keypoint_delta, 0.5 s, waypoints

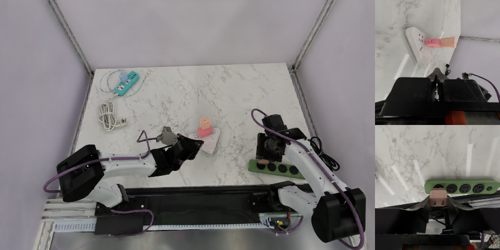R 288 870 362, 4 95 30, 99 1 -16, 41. L 27 832 418, 35 52 78, 38 -84 38, 0. Camera 956, -2 86 52, 100 3 0

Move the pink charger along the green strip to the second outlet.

R500509501541501493459500506 L500500500
